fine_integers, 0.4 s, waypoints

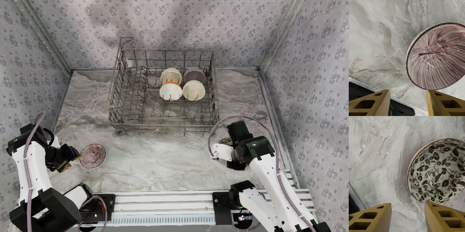R 140 -284 122, 20 -4 -98, 95 -24 20, 33. L 142 361 121, 13 -16 -98, 65 -74 20, 34. Camera -119 -48 902, 51 0 -86, -2 -100 -1
14021,-28440,12247,23481,18336,1990,3327,14151,36056,12106,27586,10402,952,3407

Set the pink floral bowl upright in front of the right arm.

13924,-28426,12064,23429,18360,1887,3376,14127,36040,12105,27586,10402,949,3370
